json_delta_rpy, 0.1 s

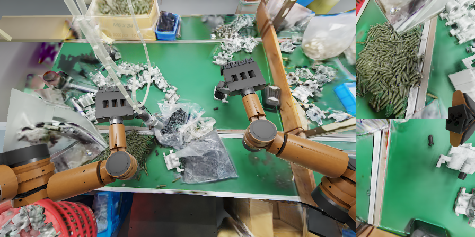R 633 -256 87, -1 -3 -100, -87 50 0, 106, tips -93 -61 159, -144 -171 146, -122 -194 145, -37 -91 42, -19 -109 36. L 517 218 77, -2 8 -100, 61 79 6, 97, tips -94 64 157, -137 165 150, -113 186 147, -37 90 43, -18 109 35. Camera 262 -51 658, 34 4 -94, 3 -100 -3

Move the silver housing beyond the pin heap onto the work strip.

{"right": {"position": {"x": 0.1, "y": -0.3, "z": -0.4}, "grip": 0.70}, "left": {"position": {"x": 0.5, "y": -0.2, "z": 0.7}}}
